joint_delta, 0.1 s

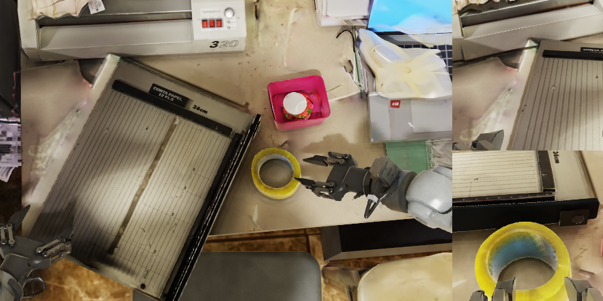R joints 52 23 -132 111 68 7 -13, 396 -164 87, 31 66 -69, 89 -45 -3, 45. L joints 117 -70 -72 -137 -23 32 32, 294 328 178, 79 -22 -58, -27 -96 0, 89. Camera 113 -1 1287, 26 0 -96, -1 -100 0

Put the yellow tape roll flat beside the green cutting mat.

R526517515477567446467499
